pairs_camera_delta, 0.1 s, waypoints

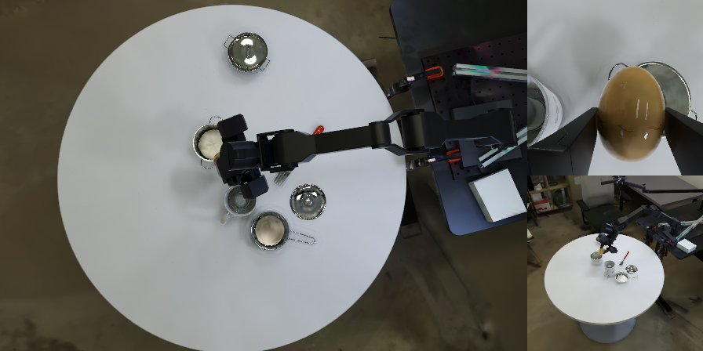R -83 -39 1318, -54 4 84, -33 -93 -17, 42. Camera 1468, 0 -4 -100

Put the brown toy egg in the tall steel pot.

position x=-21 y=-34 z=+20 rotation rx=-6.0 ry=-2.4 rz=+7.0 grip=-3
